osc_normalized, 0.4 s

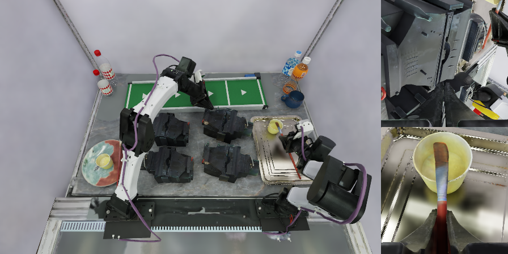R 294 -371 49, 91 23 -34, 23 -97 -2, 8. L 401 -44 158, 3 -73 -69, -2 -69 73, 0. Camera -104 34 853, 50 2 -87, -2 -100 -3

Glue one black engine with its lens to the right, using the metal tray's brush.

[0.000, -0.086, 0.392, -0.208, 0.255, 0.020, 1.00, 0.000, 0.000, 0.000, 0.000, 0.000, 0.000, 1.00]
